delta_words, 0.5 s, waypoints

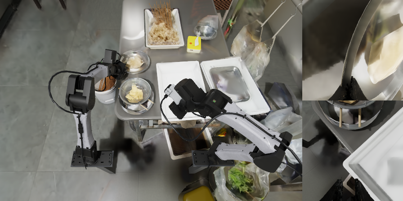R 94 715 347, -42 84 35, 64 -1 77, 15. L -161 901 685, 37 78 51, 43 -63 65, 3. Camera 952, 0 88 47, 100 0 0

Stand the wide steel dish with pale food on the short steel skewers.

R right 0 tipaway 0 open 1 L right 2 up 8 away 8 tipaway 2 tipright 1 close 3
